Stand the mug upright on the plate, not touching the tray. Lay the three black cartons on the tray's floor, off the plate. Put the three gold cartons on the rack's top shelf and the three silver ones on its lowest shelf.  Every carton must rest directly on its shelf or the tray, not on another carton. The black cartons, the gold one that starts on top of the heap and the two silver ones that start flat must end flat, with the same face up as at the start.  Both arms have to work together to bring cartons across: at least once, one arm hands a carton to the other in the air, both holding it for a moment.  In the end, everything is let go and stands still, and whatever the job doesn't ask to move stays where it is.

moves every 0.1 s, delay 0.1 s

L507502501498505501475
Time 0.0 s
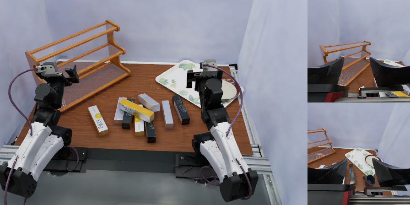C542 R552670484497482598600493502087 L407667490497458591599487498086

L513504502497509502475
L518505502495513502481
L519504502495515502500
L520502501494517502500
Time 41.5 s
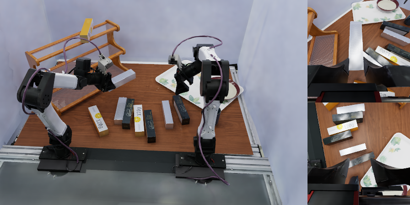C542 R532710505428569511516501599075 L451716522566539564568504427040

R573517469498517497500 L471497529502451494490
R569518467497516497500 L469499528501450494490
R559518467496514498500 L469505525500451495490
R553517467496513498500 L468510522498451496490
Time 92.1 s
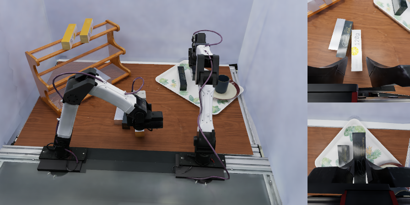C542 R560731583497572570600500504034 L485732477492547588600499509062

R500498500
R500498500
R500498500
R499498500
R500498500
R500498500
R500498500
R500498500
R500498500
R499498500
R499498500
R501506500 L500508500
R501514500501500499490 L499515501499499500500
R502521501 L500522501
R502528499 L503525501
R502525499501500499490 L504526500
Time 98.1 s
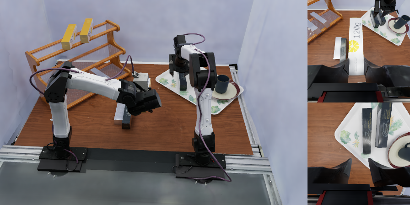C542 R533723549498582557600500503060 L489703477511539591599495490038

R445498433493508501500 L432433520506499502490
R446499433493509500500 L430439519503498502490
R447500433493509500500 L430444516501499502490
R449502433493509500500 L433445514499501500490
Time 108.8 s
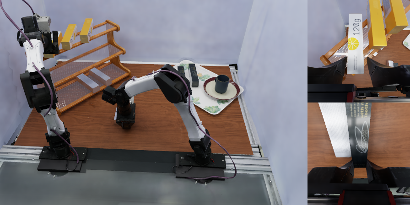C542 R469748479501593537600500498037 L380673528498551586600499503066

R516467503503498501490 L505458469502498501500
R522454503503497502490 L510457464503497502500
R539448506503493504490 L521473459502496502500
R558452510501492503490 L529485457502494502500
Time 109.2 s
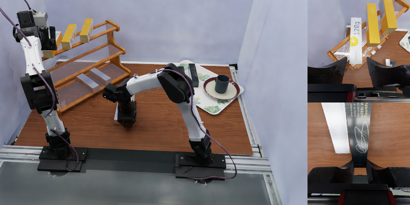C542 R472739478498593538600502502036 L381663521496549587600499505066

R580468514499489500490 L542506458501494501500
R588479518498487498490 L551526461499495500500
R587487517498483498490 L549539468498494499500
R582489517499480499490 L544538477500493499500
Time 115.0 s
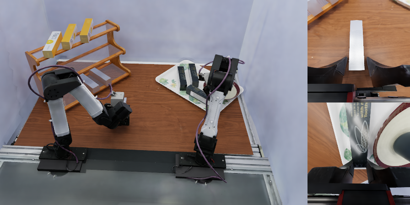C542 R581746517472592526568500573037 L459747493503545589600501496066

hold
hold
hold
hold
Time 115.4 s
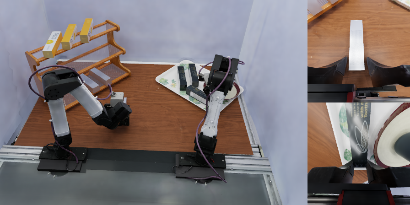C542 R581747517472592526568500573037 L459747493503545589600500496066

hold
R500499500500500500517 L499501500500500501460
R500499500500500500517 L499501500500500501460
R500499500500500500517 L499501500500500501460
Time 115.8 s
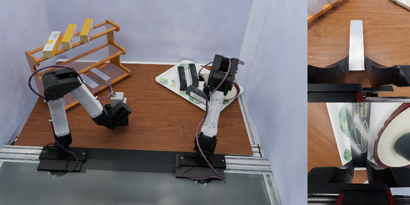C542 R580747517472592526568500573044 L459747493503545589600500496047

L499500500500500501464
R502499499 L499500500500500500464
R502499499 L499500500500500500464
R502500499
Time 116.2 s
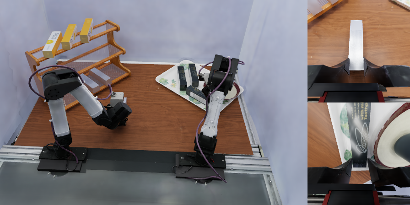C542 R580746518471592527568500573053 L459747493503545589600500497037

R502500499
R502500499
R502490495498500499500
R502481491497500500500
R504470489 L497490502502499501490
R508460490500500498500 L495479505504498501490
R506457481501500497500 L491462507506497501490
R503459471501500497500 L489446510509496500490
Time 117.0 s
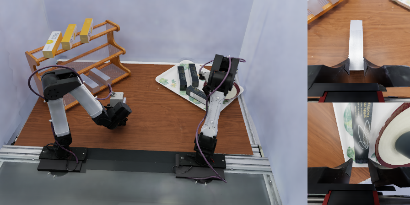C542 R580742515470592524568503573053 L458746493503545589600500497037

R501463469500500497500 L482432513513493499490
R500471469499500498500 L476427515515491499490
R500484476 L464437513514488501490
R500494482497500499500 L454448510513487502490
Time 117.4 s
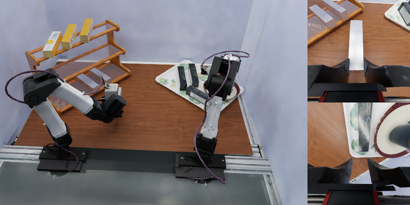C542 R581730510472592528569499573053 L453731495500536593600497501037

R500499487497500499500 L441469503510486504490
R500500490 L429489496507485506490
R501499492 L426505491503486506490
R501498492 L430511490501486505490
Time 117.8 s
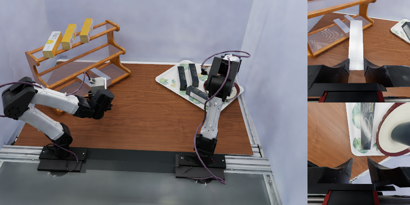C542 R581730508472592526569500573053 L437723496488527596599496514037

R501498493 L441510493500487503490
R501498495 L450510494499488502490
R501499498 L457509497498489502490
L462509499498489500490
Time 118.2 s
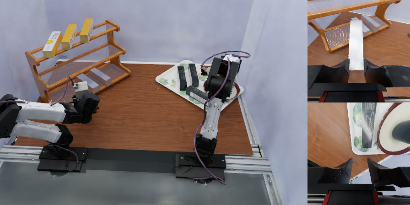C542 R581729507474593526569499573053 L416727493471526592595496530037

L465508504495487500490
L468508507493485499490
L476505512490483499490
L486501517490483498490
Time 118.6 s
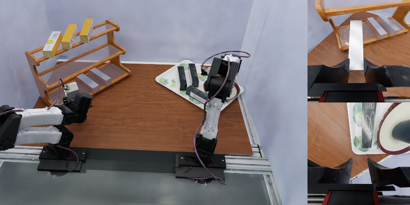C542 R581729506474593526569499573053 L403730493455529585588499547037

L499490526493484494490
L507483531497484490490
L508482534500485488490
L508481536501486487490
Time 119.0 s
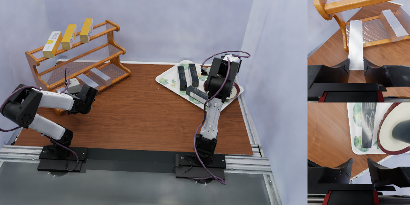C542 R581729506474593526569499573053 L400732498441539571579509561037

L501489529500490489490
L496494523499493491490
L497496514500496493490
L501494511502499494490
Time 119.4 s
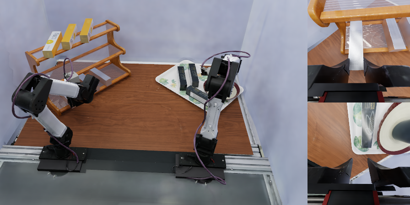C542 R581729506474593526569499573053 L398731505435544562571506570037

L506490512503501495490
L507489511504501495490
L506488511504501496490
L506487511504500496490
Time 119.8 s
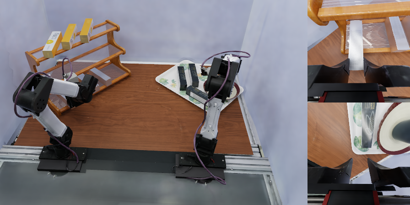C542 R581729506474593526569499573053 L398732505435546561571506571037

L505488510504500497490
L504491507503500498490
L501497502
hold
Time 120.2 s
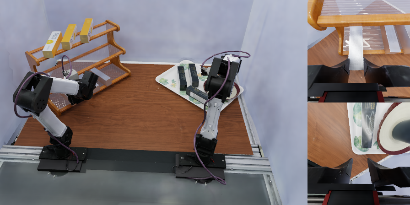C542 R581729506474593526569499573053 L399729508437546563571501571037

hold
L495503505
L490506510
L485511518
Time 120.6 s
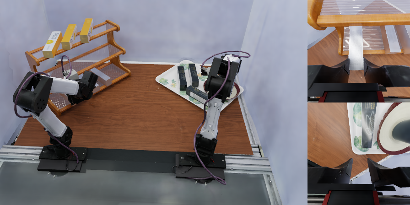C542 R581729506474593526569499573053 L399729508437546562570501571037

L483515522
L489516517498503502490
L492517515498504502490
L494516513499504502490
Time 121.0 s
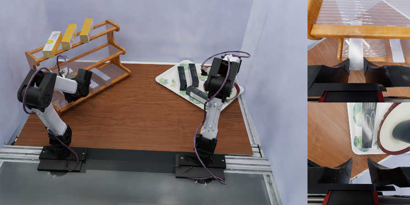C542 R581729506474593526569499573053 L393731514435546561568499573037

L493517511498504502490
L492518508498503502490
L494516506498503502490
L496515505499503501490
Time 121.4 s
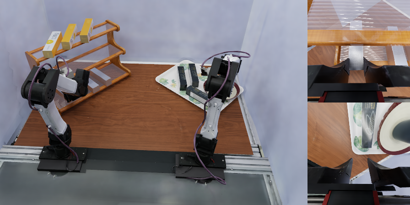C542 R581729506474593526569499573053 L391733517435546561568500573037

L496515504499503501490
L497516502499503501490
L497517501498503501490
L499517499498503501490
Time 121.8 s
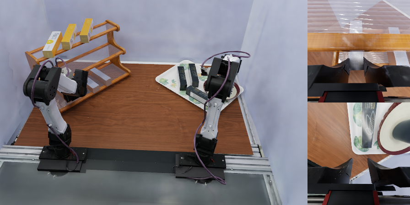C542 R581729506474593526569499573053 L389735519436546561569500573037

L500514498498503501490
L500511497499502501490
L500510497
L500510497
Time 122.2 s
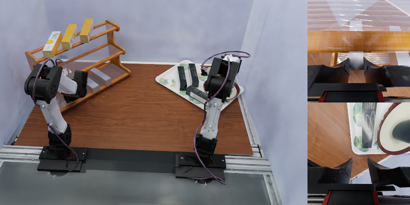C542 R581729506474593526569499573053 L389736520436546562569499572037

L500510496498502502490
L500509496498502502490
L500504498
hold
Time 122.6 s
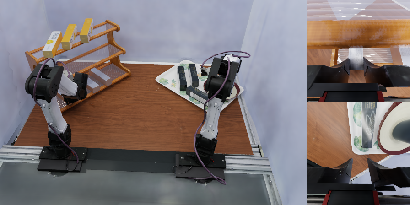C542 R581729506474593526569499573053 L389739519436546562570501571037

hold
hold
hold
hold
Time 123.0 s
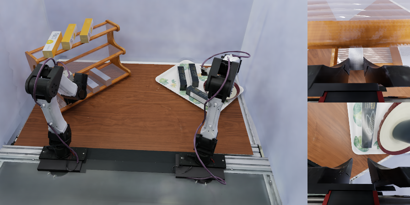C542 R581729506474593526569499573053 L389739519436545562571501571037

hold
L501501499499500500523
L501501499499500500523
L500501499499500500522
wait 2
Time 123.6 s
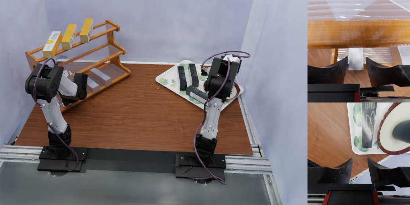C542 R581729506474593526569499573053 L389739519436545562571501571059

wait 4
L502501492497499500500
L504500485496498501500
L509496479495498501500
L512489476497498501500
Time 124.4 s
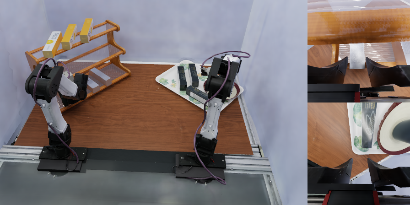C542 R581729506474593526569499573053 L389740517437548561571505570059

L513479475
L511473475502497501500
L509467481503496501500
L508461488504496501500
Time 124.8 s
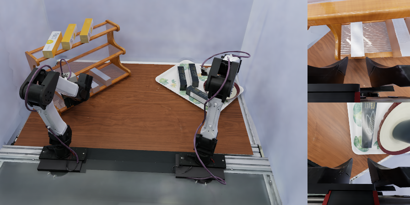C542 R581729506474593526569499573053 L396735510439549562573505568059

L507461493504496501500
L506464493504496501500
L505472492503497501500
L503477492503497501500
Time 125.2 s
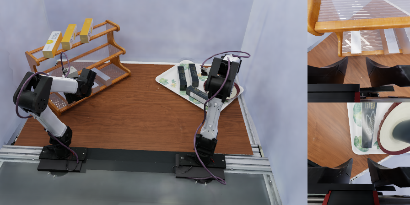C542 R581729506474593526569499573053 L399726509439548563573503568059

L501482495503497501500
L498485497504496501500
L497487499504496501500
L497487501504497501500
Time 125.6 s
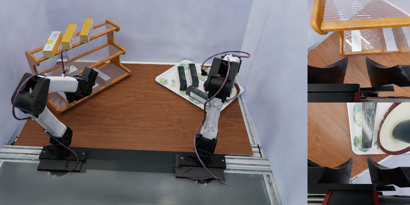C542 R581729506474593526569499573053 L400725507439549562572503569059

L498487502504497501500
L498487502505498500500
L499488502504498500500
L499492501503499500500
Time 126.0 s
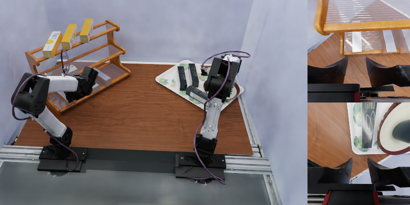C542 R581729506474593526569499573053 L400723507438547562572502570059

L499496501
hold
hold
hold
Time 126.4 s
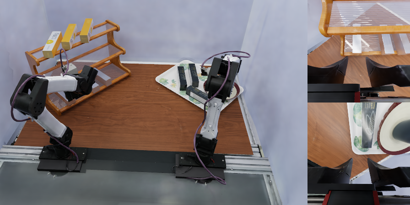C542 R581729506474593526569499573053 L400721508437546563571501571059

hold
hold
hold
hold
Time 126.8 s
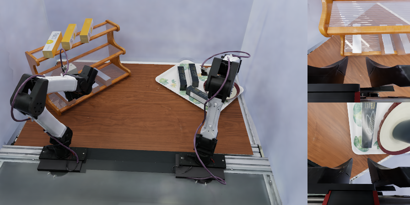C542 R581729506474593526569499573053 L400721508437546563571501571059

hold
hold
hold
hold
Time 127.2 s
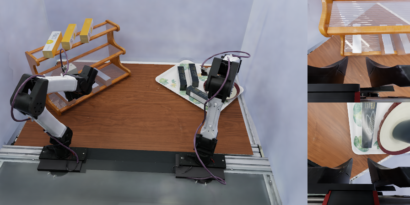C542 R581729506474593526569499573053 L400721508437546563571501571059

hold
hold
hold
hold
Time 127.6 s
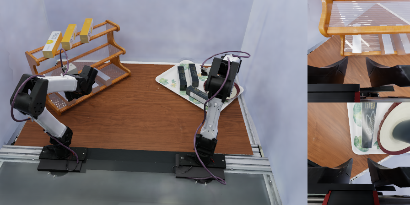C542 R581729506474593526569499573053 L400721508437546563571501571059

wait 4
L500502499
L500502499
L500502499
L501502499
L500502499
done
